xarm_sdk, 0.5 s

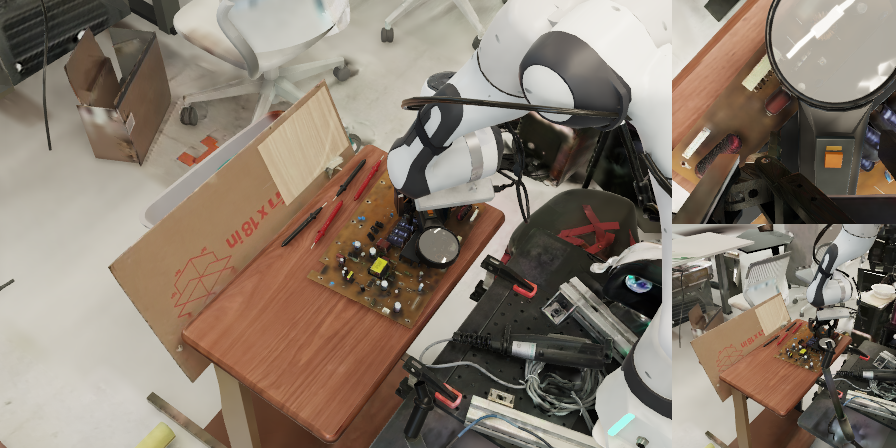R 499 -97 45, 0 0 -100, 56 83 0, 71. Camera -7 684 1165, 43 -45 -78, -72 -70 0
arm.set_servo_cartesian([499.3, -96.7, 45.2, -179.9, -0.1, 145.7])
arm.set_gripper_position(681)

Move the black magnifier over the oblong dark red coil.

arm.set_servo_cartesian([498.3, -96.1, 48.6, -180.0, -0.2, 145.7])
arm.set_gripper_position(676)
